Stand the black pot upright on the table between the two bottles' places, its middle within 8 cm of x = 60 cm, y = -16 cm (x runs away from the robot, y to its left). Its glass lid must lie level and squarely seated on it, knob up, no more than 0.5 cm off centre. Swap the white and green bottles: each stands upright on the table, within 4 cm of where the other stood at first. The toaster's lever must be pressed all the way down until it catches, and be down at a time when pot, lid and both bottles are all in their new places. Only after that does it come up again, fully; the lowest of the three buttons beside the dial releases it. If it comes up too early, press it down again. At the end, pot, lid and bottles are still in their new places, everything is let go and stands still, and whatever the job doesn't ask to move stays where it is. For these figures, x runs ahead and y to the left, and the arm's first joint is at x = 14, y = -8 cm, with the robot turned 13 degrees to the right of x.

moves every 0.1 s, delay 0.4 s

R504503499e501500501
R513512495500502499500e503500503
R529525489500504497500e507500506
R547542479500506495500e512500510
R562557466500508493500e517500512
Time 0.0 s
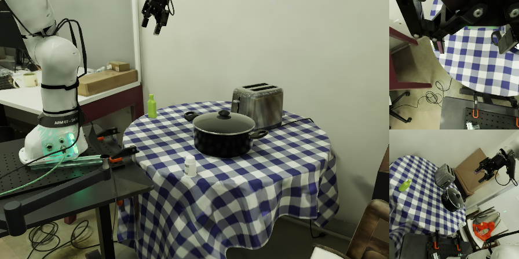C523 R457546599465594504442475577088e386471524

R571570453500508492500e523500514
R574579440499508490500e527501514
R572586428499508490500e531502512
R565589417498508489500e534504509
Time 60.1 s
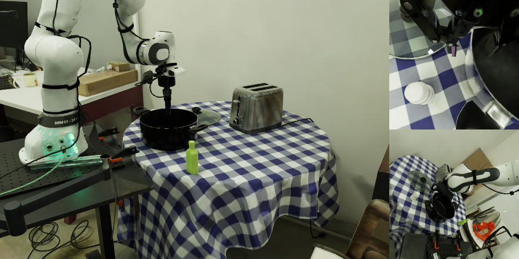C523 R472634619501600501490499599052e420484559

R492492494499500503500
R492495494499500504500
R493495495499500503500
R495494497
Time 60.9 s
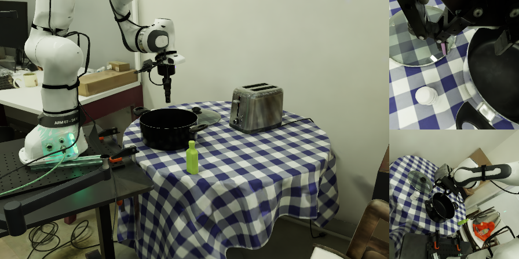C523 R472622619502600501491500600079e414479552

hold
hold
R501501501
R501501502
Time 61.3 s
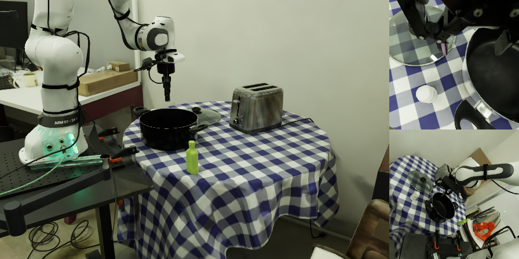C523 R472620618501600500490500600079e413478551

R501501502
R501501502
R501501502
R501501501
R504501505500498500500e503502503
R511501513500495500500e508506509
R521502526501489501500e516512517
R533504540501484501500e525520527
R543509553500479501500e534529538
R551515562499475501500e540539546
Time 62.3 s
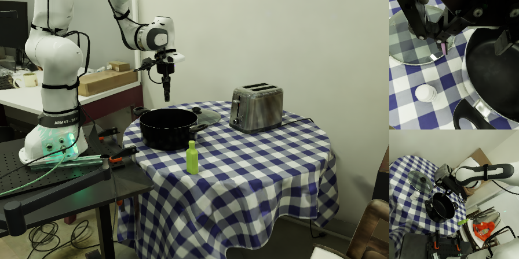C523 R471620618501600500489500599079e413478551

R554521567498472501500e542547552
R555526568498470501500e542554555
R553529565498470501500e538557554
R549530560498471501500e534558550
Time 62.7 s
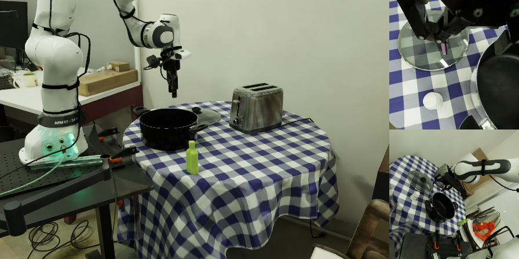C523 R479618627502600503473498596079e417481555

R542528552497474500500e528556544
R535525543497479499500e521549537
R526520532498485499500e514539528
R517515520498491499500e508527520
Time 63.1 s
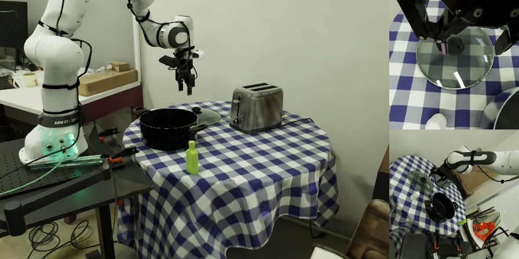C523 R491620642500600503449497586079e426490565

R511511512498495499500
R508508507498498499500
R506506505
R505506504
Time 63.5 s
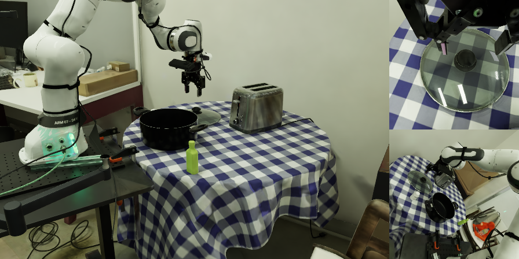C523 R501626655500600503430498572079e432502574

R504506503
R504506503
R503505503
R502503501
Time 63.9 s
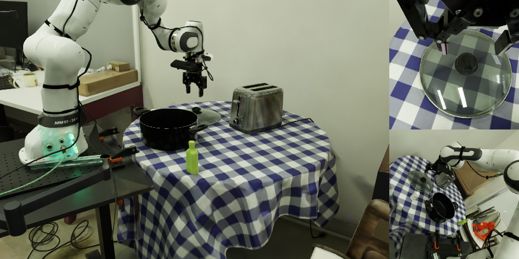C523 R502627657500600503429498570079e433504576

hold
hold
R500498499
R499498499
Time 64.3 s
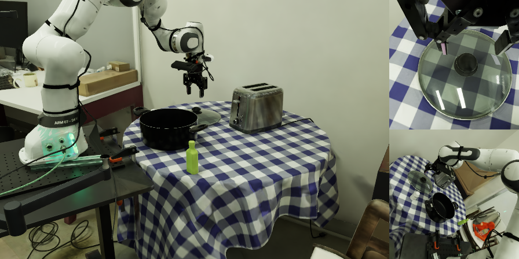C523 R503629657500600501428500570079e433506577

R499499499
R498499499
R498499499
R498499499
R498499499
R499499499
R498509499
R498519499
R498531499
R499540500
R501541502
R503538504
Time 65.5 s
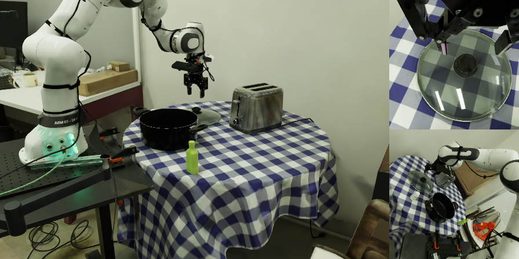C523 R503629658500600501428500570079e434507578

R504529505
R505521507
R506512508
R507507508
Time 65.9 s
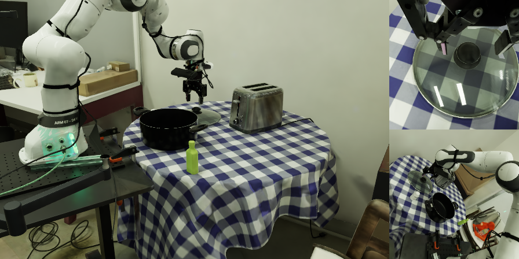C523 R502638656499600499428500570079e435511580

R507504508
R507504508
R505505506
R503505504
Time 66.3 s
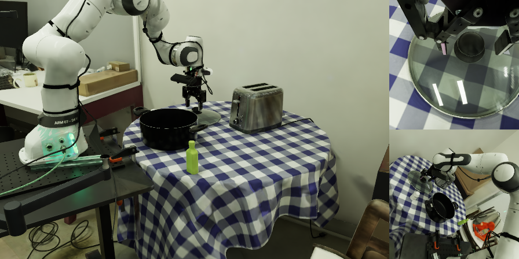C523 R501644655499600499428500569079e436514581

R502503502500500500460
R501501501500500501460
R500499500500500501460
R500498499500500501460
